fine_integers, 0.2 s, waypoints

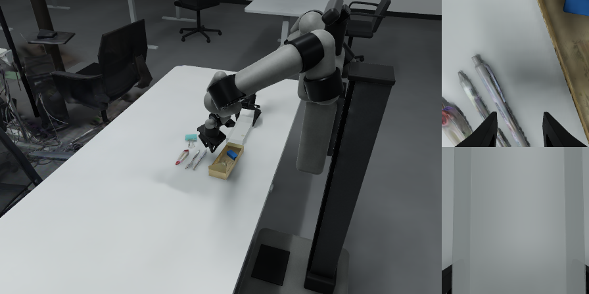R 312 -284 20, 0 50 -87, 100 -1 0, 75. L 376 11 62, 16 -19 -97, -86 45 -23, 33. Camera -34 1058 870, 27 -77 -58, -95 -33 0
31216,-28379,1961,-19345,-19205,-5200,7458,37600,1078,6158,-15765,26410,-3765,3263

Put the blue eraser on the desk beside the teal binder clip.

31221,-28365,1962,-19343,-19205,-5202,6805,37265,940,6741,-13446,27600,-3883,3406
